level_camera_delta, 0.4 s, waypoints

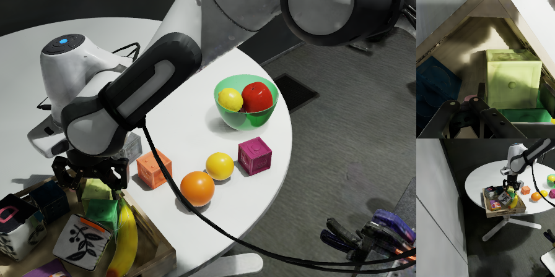R -216 777 672, 2 100 -4, 100 -3 -7, 67. Camera 824, 0 68 74, 100 0 0

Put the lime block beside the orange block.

R496511505505499502501
